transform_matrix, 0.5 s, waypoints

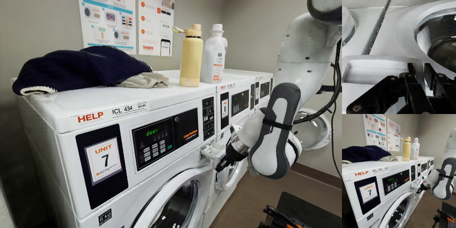R 422 -177 -322, 42 -14 -90, 8 99 -11, 17. Camera 207 445 136, 60 -73 -34, -76 -65 6
matrix: -0.906 0.082 0.416 0.422 0.027 0.990 -0.137 -0.177 -0.423 -0.113 -0.899 -0.322; gripper: 0.017

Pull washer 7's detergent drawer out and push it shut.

matrix: -0.907 0.075 0.413 0.410 0.018 0.990 -0.141 -0.177 -0.420 -0.120 -0.900 -0.321; gripper: 0.000
